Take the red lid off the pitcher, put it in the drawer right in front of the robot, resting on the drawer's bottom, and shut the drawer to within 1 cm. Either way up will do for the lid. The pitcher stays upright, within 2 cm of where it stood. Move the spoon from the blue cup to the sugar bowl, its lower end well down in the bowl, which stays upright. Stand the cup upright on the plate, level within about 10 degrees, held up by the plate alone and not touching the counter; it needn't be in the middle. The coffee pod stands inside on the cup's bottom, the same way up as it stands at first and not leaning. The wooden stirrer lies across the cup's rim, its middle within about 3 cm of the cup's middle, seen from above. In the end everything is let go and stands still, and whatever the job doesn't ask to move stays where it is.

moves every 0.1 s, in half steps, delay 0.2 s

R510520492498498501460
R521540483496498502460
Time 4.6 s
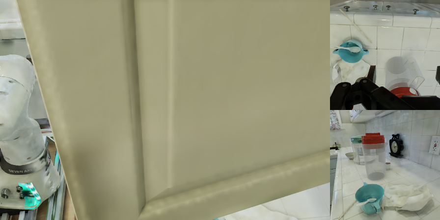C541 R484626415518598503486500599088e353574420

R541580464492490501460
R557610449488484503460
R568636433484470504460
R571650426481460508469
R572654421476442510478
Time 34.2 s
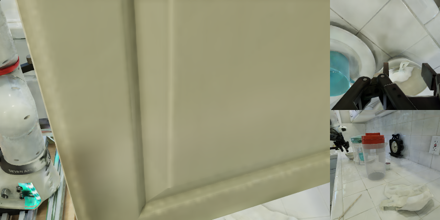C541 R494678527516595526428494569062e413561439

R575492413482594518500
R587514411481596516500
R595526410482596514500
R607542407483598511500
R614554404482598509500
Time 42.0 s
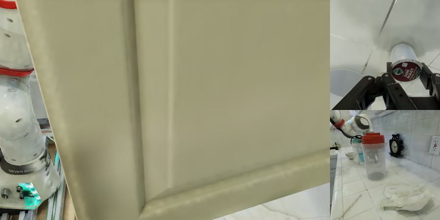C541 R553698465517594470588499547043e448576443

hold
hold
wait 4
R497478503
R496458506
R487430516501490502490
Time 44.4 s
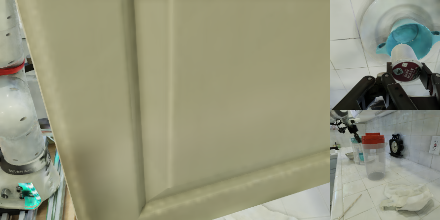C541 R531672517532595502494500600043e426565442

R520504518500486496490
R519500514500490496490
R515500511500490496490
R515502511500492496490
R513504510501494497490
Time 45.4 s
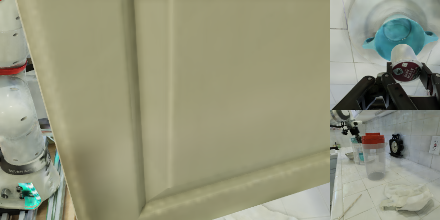C541 R534673520533594505486500599043e430566444

hold
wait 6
R497520497
R497540497
R497564497
R496582500
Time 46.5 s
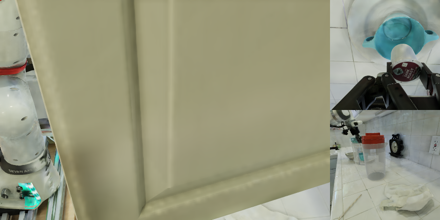C541 R534673520533594505486500599043e431567445

R496590500
R494588502
R494572502
R494556502
R494540502
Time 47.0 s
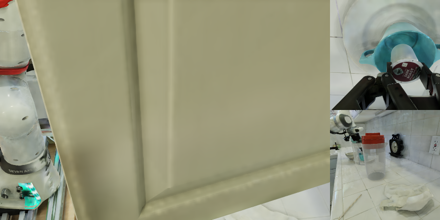C541 R534688519533594504485501599043e436570447

R494532500
R494520500
R494514500
R494508500
R493506499
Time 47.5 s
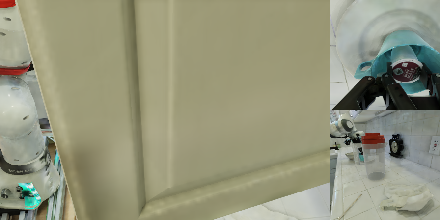C541 R534693520533594504485501599043e439572449

R493506499
R495506498
R493506499
R495504498
hold
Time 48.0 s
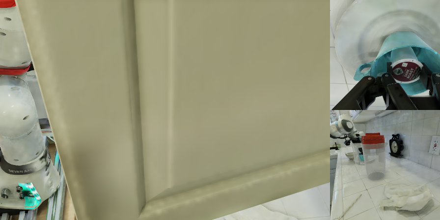C541 R534694520533594505486500599043e439572449

hold
hold
hold
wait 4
R500498500499500498514
R500498500499500498512
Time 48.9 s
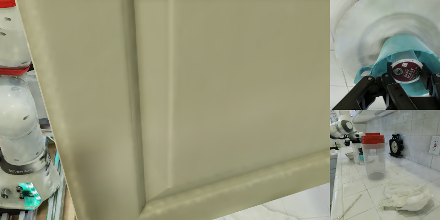C541 R534694520533594505487500599043e439572449

R500498500500500500512
R500498500500500500505
hold
hold
hold
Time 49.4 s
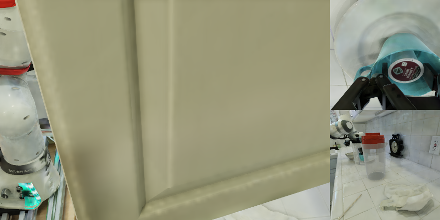C541 R534694520534594505487500599055e438572449

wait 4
R497478499
R497456499
R497430497
R493414494497498503500
R466420458495494509463
R443432424493490514463
R415460381494488517467
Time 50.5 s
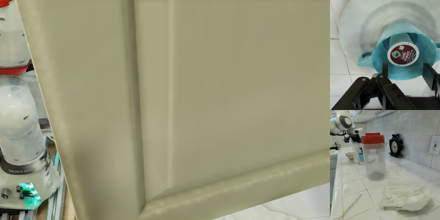C541 R534683519535593506487499599052e433568445

R394482351496488517477
R380502333498488516486
R374510329499490513500
R379512329500490511500
R386512331501488508500
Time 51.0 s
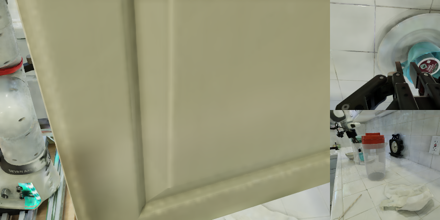C541 R518680493524597505483499598018e415561434

R397512331499486507500
R405512331497486508500
R415512329493484509500
R422512329489482511500
R431512325486478514500
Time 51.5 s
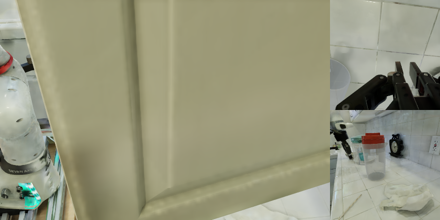C541 R502684464518598504478501598018e398559425

R442512321480476515500
R456514317477472518500
R468514314473470519500
R485518314474464526500
R497522313473460530500
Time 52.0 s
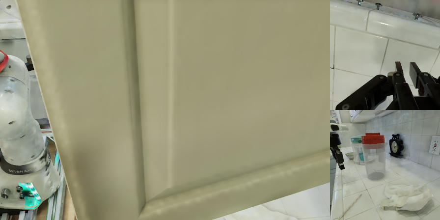C541 R491688427508599493464509593018e389560419

R521530319477454540500
R542534321478450546500
R560536344481452549500
R570538364484454550500
R568534397488462544500
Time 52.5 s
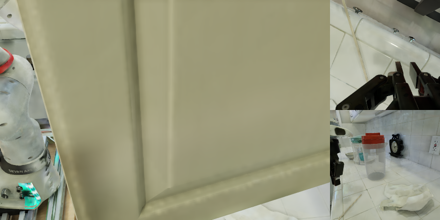C541 R492693398491598482439509579018e401560420

R561530421491468536500
R545520447493478525500
R531510466496486517500
R521500476497492510500
R514494481499494507500
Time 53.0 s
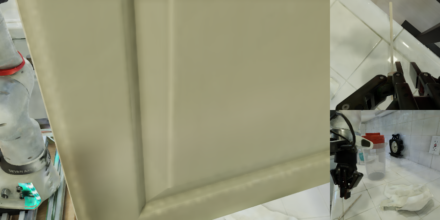C541 R498698388479595476428502569018e419561421

R511492485499496507500
R509494485499496507500
R510496487
R510502492
R505504496
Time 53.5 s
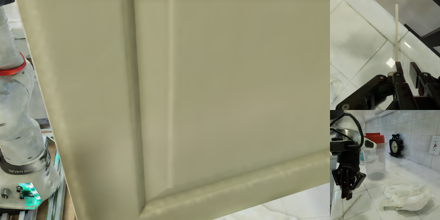C541 R499697386477594475426500567018e421562421

R503504501
R500502504
R500500504
R500498504
R499498503
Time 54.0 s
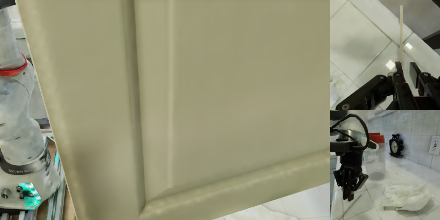C541 R500698385476594474426499567018e424562421

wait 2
R499498503
R499498503
R499498503
R496510502
R495522498
R491532495
R491544493
R490546491
R492542490
R495536493
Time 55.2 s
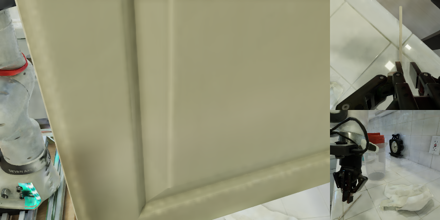C541 R499701384475593475426498567018e425563421

R498528494
R500524496500498494500
R501522497500498494500
R498522496
R498522496
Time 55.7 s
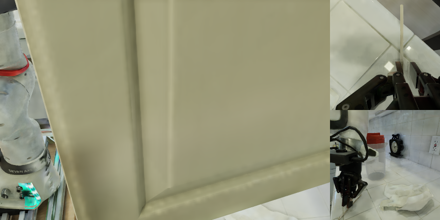C541 R498704384475594475426498567018e427563421

R498520496
R498518496
R500516496
R500516496
R498512496
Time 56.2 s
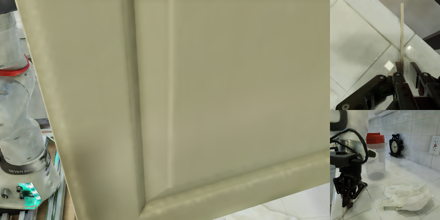C541 R498705384476594475426499567018e428564421

R498508494
R498504496
R497504499
R496504500
R496504502
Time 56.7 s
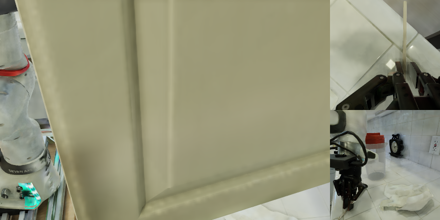C541 R499706383477594475426500567018e428564420

R496504502
R496504502
R496504502
R496504502
R496504502
R496504502
R496502502
R496500502
R496500502501500502482
R496500502501500502482
R497500503501500502485
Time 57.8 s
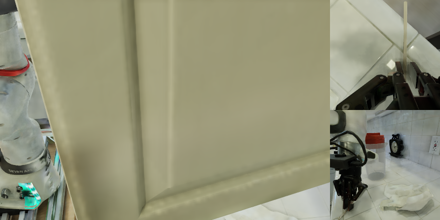C541 R499706383478594475426500567015e428564420

R498500505501500502495
R498500505
R498500505
R498500505
R498500505
R498500505
R498500505
R498500505
R498500505
R498500505
R498500505
R498500505
R498500505
R498500505
R498500505
R497500503
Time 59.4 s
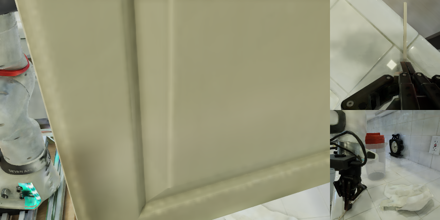C541 R498706383477594474426500567004e428563420

R497500503
R497500503
R497500503
R497500503
R497500503
R497488503
R497476503
R497464503
R497452503502498499497
R486432523505492496497
R473416541510484494497
R443410582517476489497
R416410616524470484497
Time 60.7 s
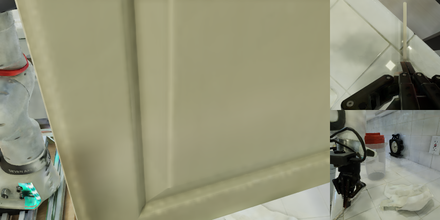C541 R497702386477594475424499565004e421562420

R402416648527466481497
R399420666528464478497
R425424677525458481497
R451426682521454483497
R487430680514448488497
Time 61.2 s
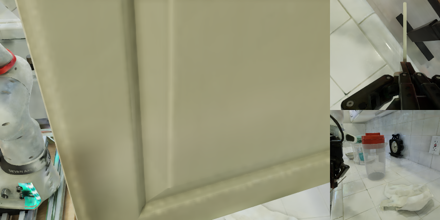C541 R484692411489598484413498549004e397560419

R514434678510446492497
R540438672505444496497
R560440668503444501497
R580442664498444505497
R595448664494446507497
